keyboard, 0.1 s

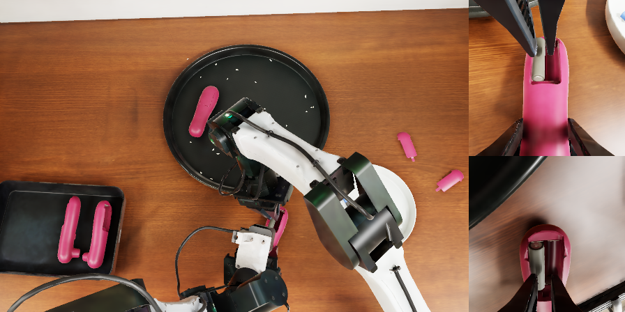R 48 883 230, 24 89 -39, 90 -35 -25, 10. L 34 893 161, 36 64 68, 93 -22 -28, 31. Camera 925, -3 93 37, 100 3 0

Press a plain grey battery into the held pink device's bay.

R> x1 L> f2 s2 k1 e1 j1 x13
